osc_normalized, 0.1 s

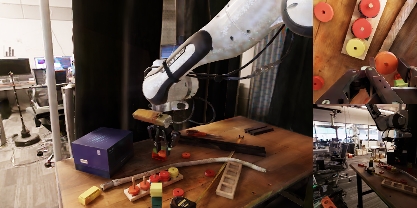R 626 -22 90, 0 3 -100, 99 15 1, 35. Camera 121 479 461, 71 -66 -25, -69 -73 -3

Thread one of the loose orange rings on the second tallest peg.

[-0.017, 0.103, 0.005, -0.003, -0.001, 0.016, 0.99]
